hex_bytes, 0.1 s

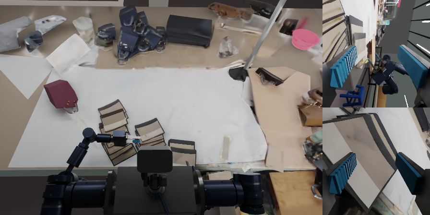R 176 1256 374, -6 53 85, 57 -68 46, 51. L -127 1202 530, 99 11 1, 11 -99 0, 53. Camera 1350, 2 84 55, 100 -2 0

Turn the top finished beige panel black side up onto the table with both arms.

7B877C79170A8746827F28088067FB800800800737
